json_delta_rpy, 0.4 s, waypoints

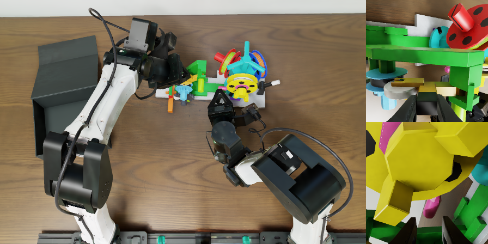R 403 -53 114, 98 2 -18, -17 -25 -95, 22. L 429 48 177, 24 -62 -75, -5 -78 63, 16. Camera 42 40 915, 33 2 -94, 0 -100 -2

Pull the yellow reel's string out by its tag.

{"right": {"position": {"x": 20.5, "y": 0.0, "z": -3.2}, "rotation": {"roll": -0.1, "pitch": 0.1, "yaw": 0.4}, "grip": 0.25}, "left": {"position": {"x": 0.4, "y": -0.1, "z": 0.2}, "rotation": {"roll": 0.0, "pitch": -0.1, "yaw": 0.0}, "grip": 0.00}}
